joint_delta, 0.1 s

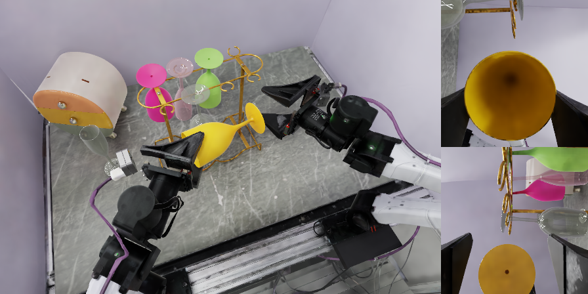R joints 36 51 37 12 10 90, 281 -92 329, 90 44 -2, -2 -1 -100, 91. L joints -42 35 34 0 -9 -90, 211 99 337, 83 -55 0, 0 0 100, 82. Camera -85 147 833, 49 -16 -86, -32 -95 0

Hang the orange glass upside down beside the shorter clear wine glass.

R512497503492496500501 L502502504488507502459
